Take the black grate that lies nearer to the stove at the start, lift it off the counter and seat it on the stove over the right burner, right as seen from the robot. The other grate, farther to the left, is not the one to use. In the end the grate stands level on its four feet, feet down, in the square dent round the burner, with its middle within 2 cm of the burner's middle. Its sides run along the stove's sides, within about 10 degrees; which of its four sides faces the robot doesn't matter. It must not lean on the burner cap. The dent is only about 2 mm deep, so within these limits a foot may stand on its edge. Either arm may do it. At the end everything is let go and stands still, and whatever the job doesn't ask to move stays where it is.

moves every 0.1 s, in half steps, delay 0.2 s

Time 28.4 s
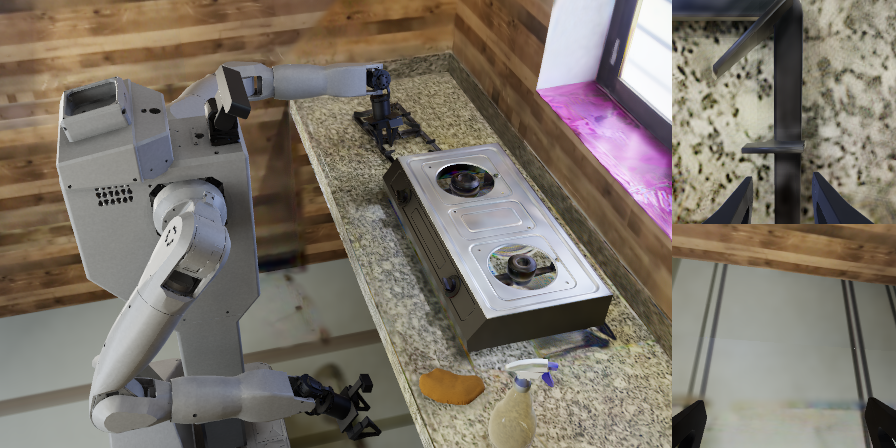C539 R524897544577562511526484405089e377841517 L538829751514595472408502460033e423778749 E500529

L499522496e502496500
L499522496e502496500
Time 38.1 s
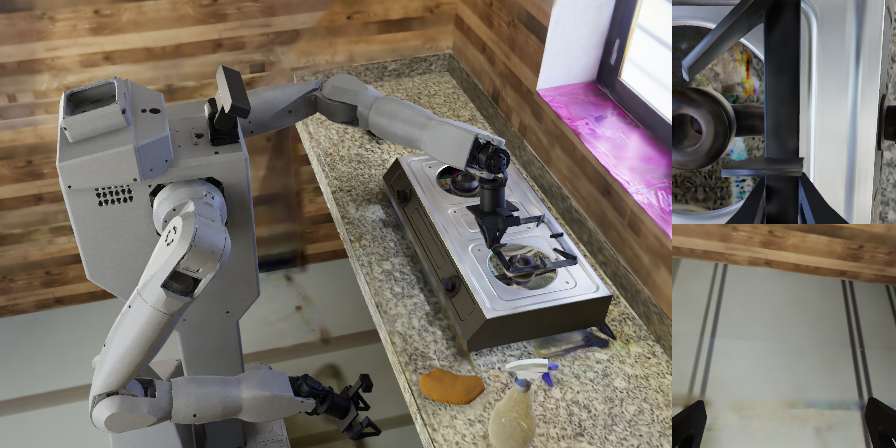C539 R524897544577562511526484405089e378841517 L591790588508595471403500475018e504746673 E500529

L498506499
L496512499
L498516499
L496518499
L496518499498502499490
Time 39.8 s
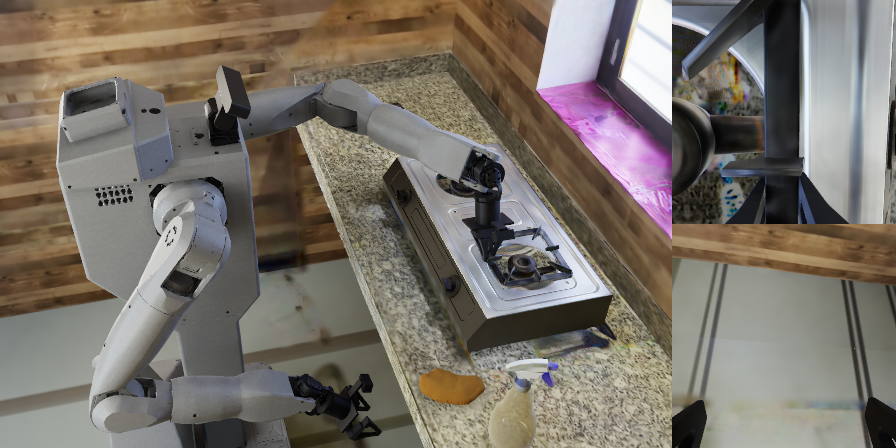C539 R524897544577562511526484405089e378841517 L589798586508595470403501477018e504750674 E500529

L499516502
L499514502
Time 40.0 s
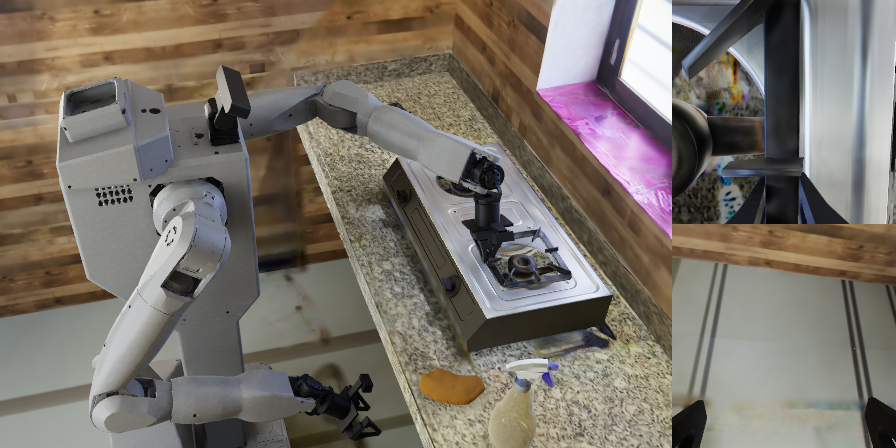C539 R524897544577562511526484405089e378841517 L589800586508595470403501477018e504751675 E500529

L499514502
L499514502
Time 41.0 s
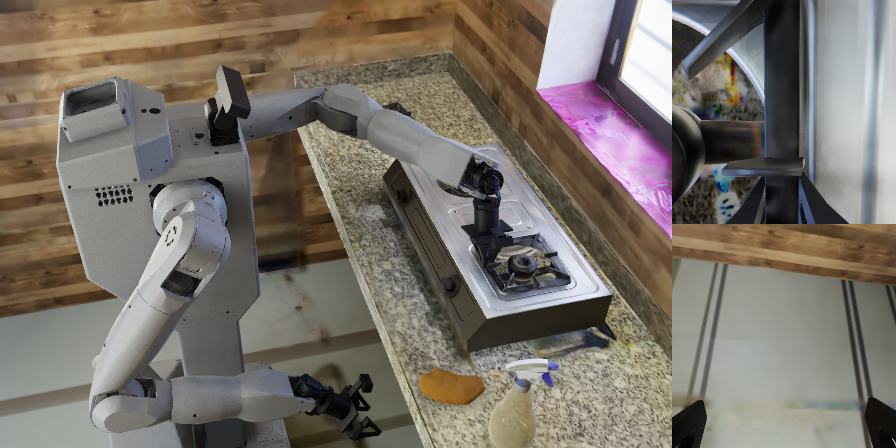C539 R524897544577562511526484405089e378841517 L590803586509595470403501477018e504754675 E500529

L500500500
L499506502
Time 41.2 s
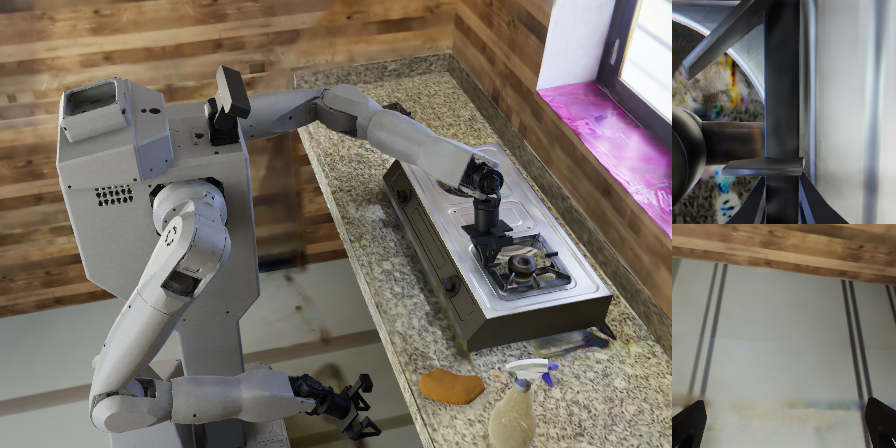C539 R524897544577562511526484405089e378841517 L590803586509595469403501477018e504754675 E500529

L499506504
L499506504500500500518
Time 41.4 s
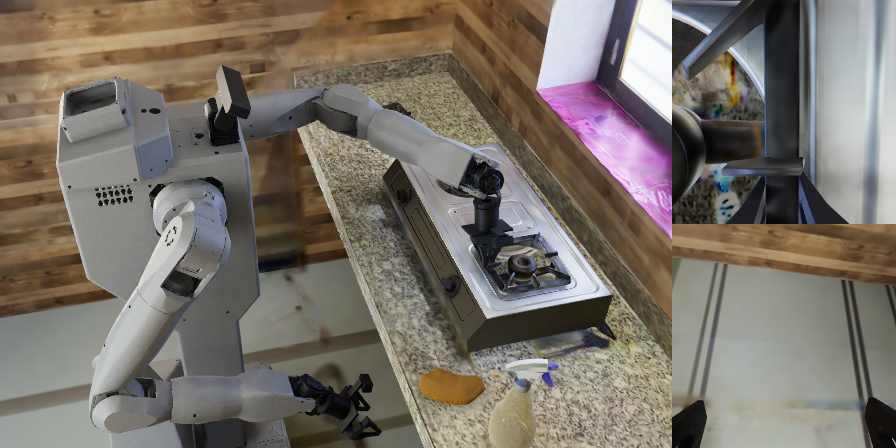C539 R524897544577562511526484405089e378841517 L590803586508595469403501477018e504754675 E500529

L499506504500500500518
L499506502500500500515
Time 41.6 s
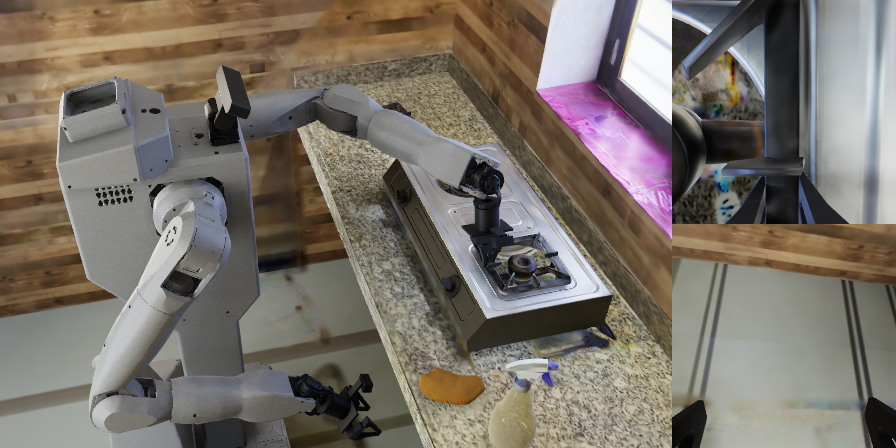C539 R524897544577562511526484405089e378841517 L590803586508595469403501477018e504754675 E500529

L496508499
L496506499
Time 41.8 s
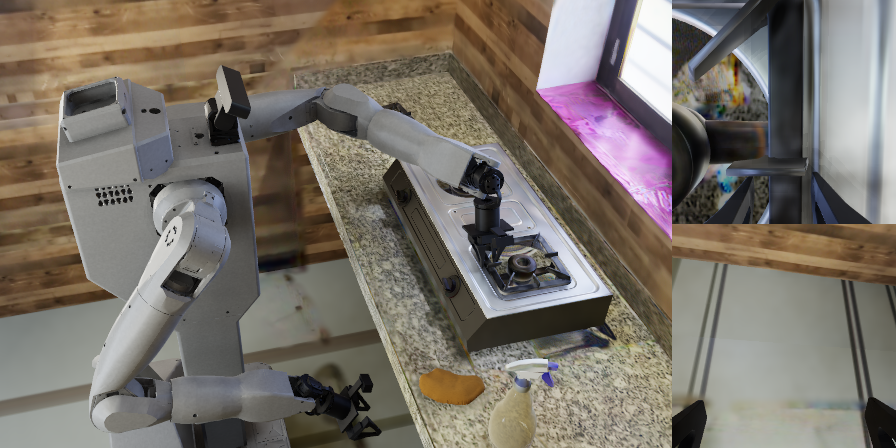C539 R524897544577562511526484405089e378841517 L590803586509595469403502477032e504754675 E500529

L498506501
hold
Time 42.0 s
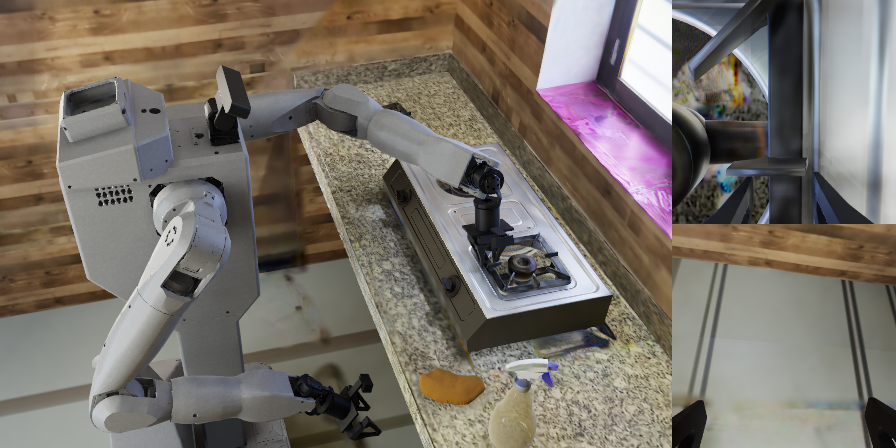C539 R524897544577562511526484405089e378841517 L590803586509595469403502477033e504754675 E500529

L498498499
L498492499
L500478500
L501468502
L502448501
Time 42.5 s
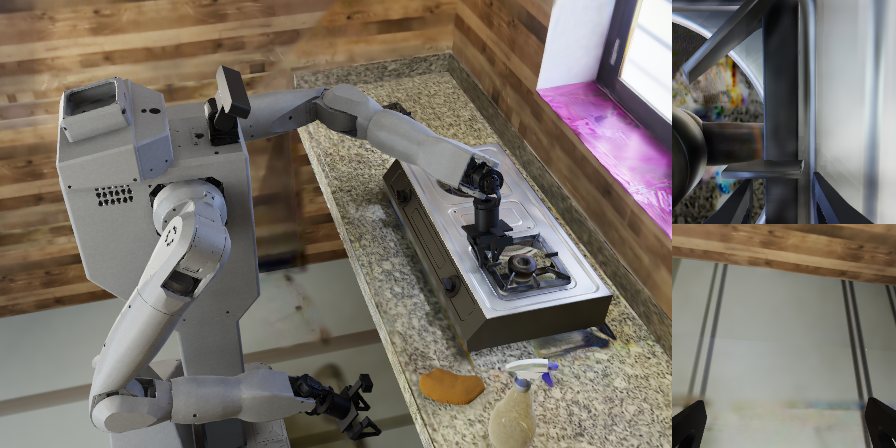C539 R524897544577562511526484405089e378841517 L590803586509595469403501477033e504753675 E500529

L502436501
L502418509497498497500
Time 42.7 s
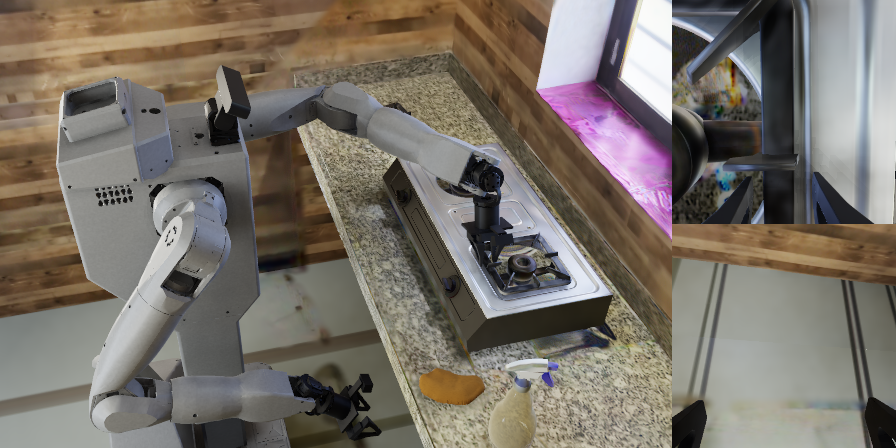C539 R524897544577562511526484405089e378841517 L589801586508595469403501478033e504752675 E500529

L500408516494498498500
L496394532488498499500
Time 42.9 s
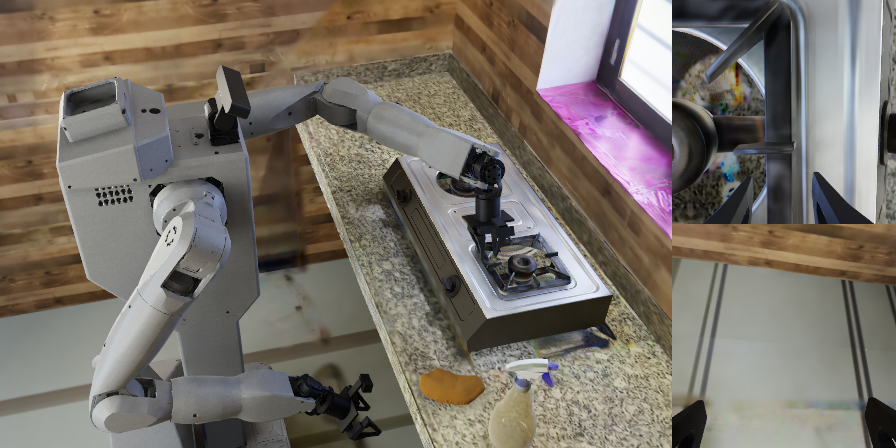C539 R524897544577562511526484405089e378841517 L589794586509595469403502478033e504748675 E500529

L499384545485498496500
L501426537488498497500
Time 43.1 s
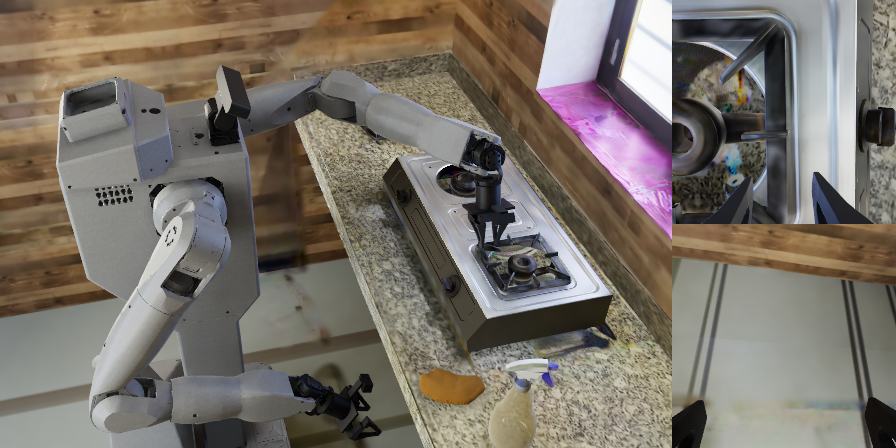C539 R524897544577562511526484405089e378841517 L589785587508594466402501478033e503744677 E500529

L505474522
L500504506
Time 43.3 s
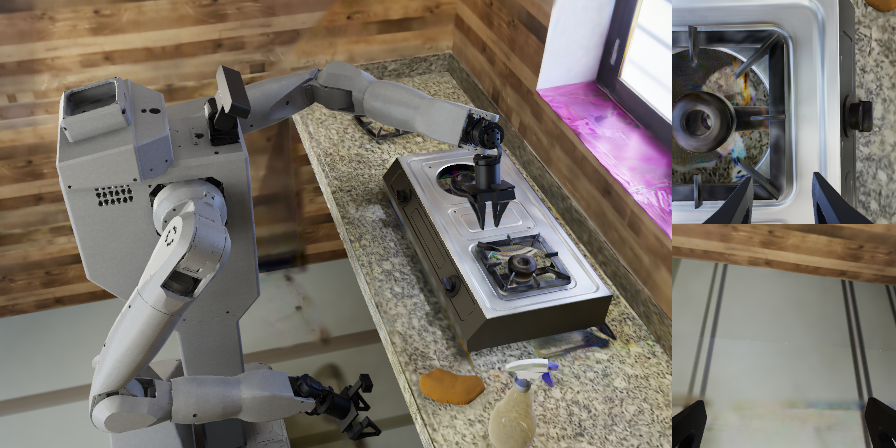C539 R524897544577562511526484405089e378841517 L588774591510592461403501477033e502740681 E500529

L494512492
L496506493
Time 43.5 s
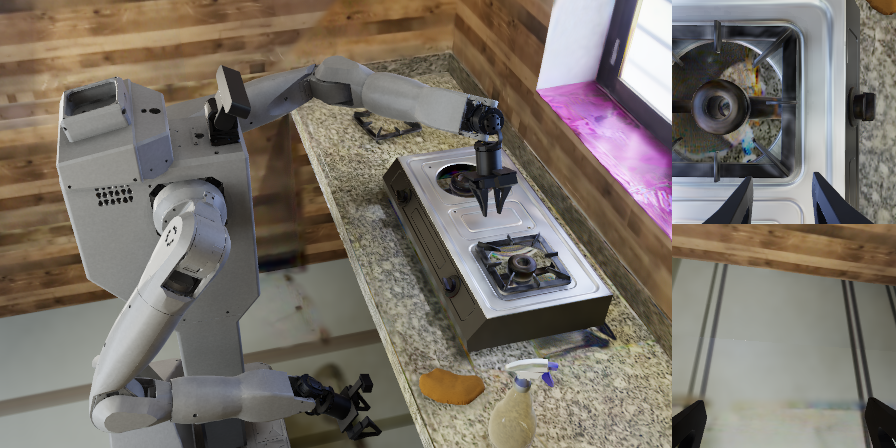C539 R524897544577562511526484405089e378841517 L589771594511591461403502476033e501739683 E500529

hold
hold
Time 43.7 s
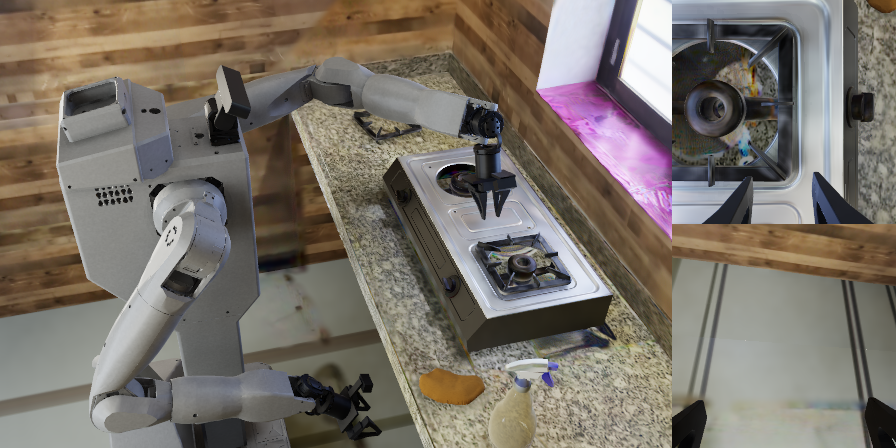C539 R524897544577562511526484405089e378841517 L589772593511591461403501476033e501739683 E500529

hold
hold
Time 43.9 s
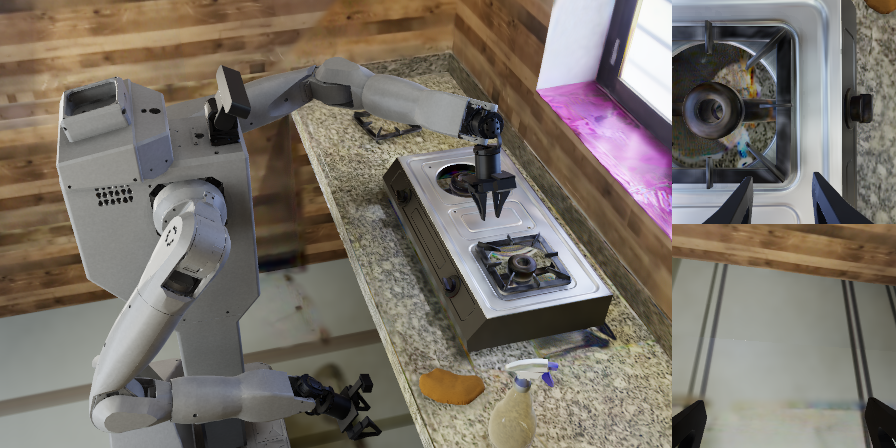C539 R524897544577562511526484405089e378841517 L589772593510591461403501476033e501740683 E500529

hold
hold
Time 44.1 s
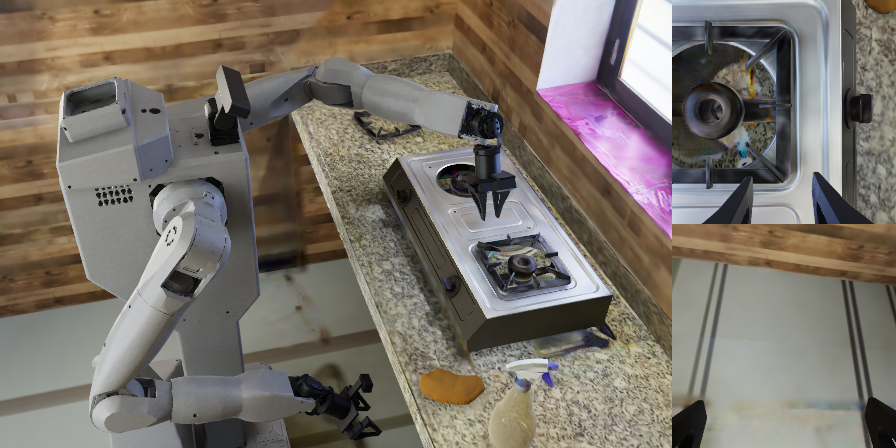C539 R524897544577562511526484405089e378841517 L589772593510591461403501476033e501740683 E500529

hold
hold
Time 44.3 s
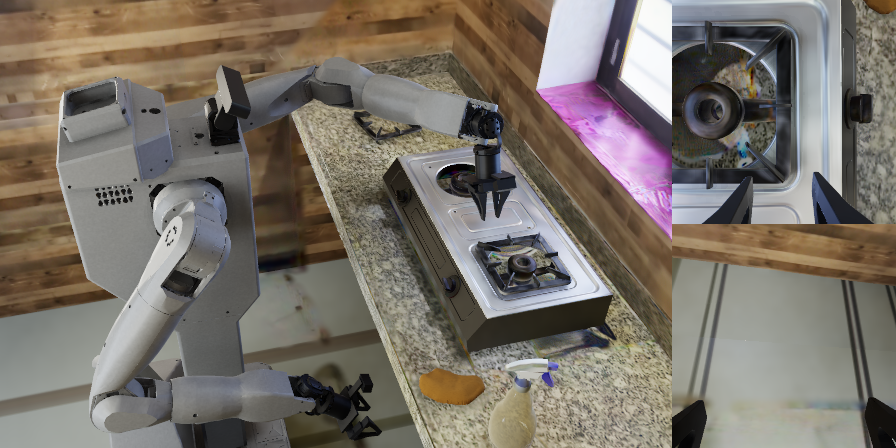C539 R524897544577562511526484405089e378841517 L589772593510591461403501476033e501740683 E500529

hold
hold
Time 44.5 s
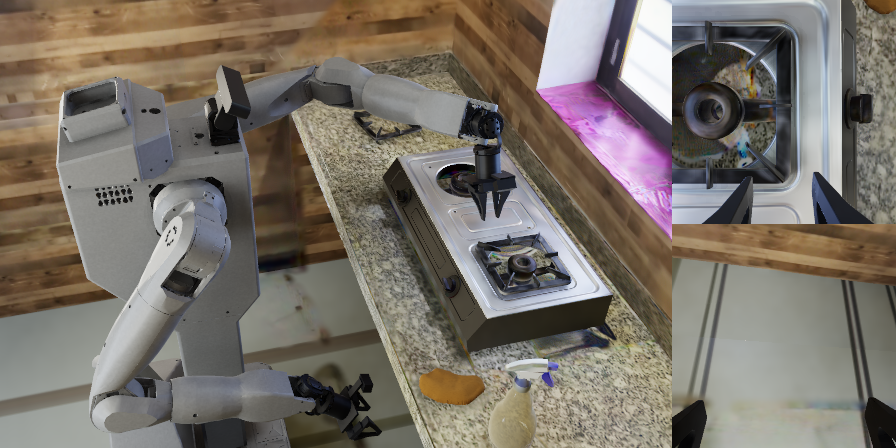C539 R524897544577562511526484405089e378841517 L589772593510591461403501476033e501740683 E500529

hold
hold
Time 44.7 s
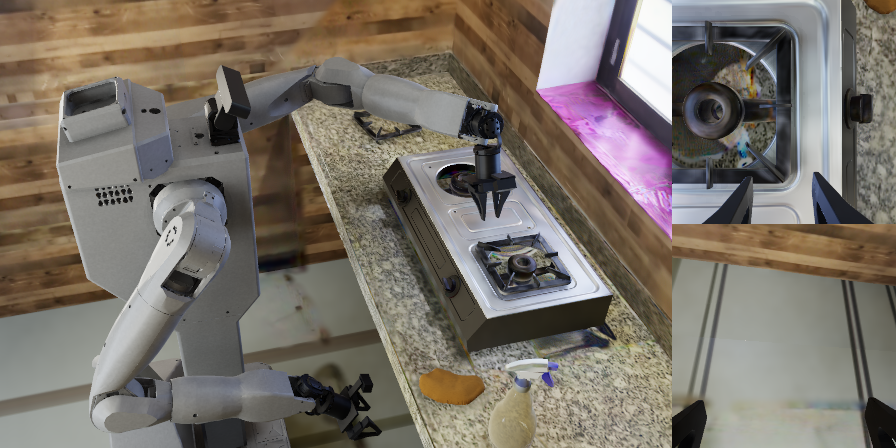C539 R524897544577562511526484405089e378841517 L589772593510591461403501476033e501740683 E500529

hold
hold
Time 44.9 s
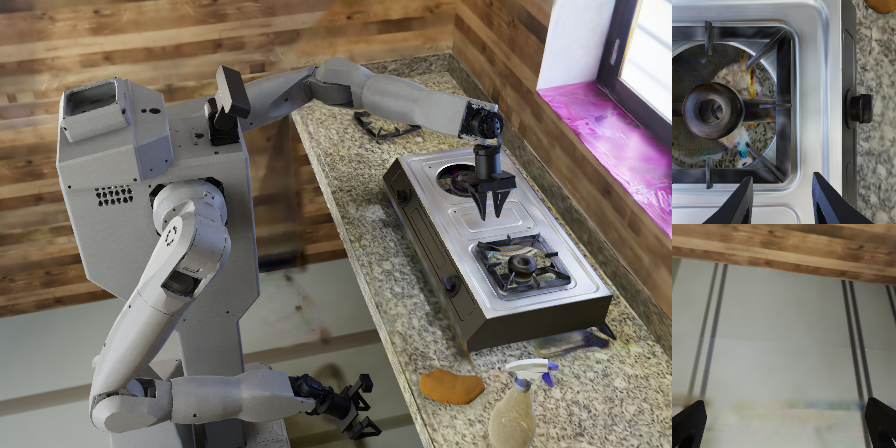C539 R524897544577562511526484405089e378841517 L589772593510591461403501476033e501740683 E500529

done
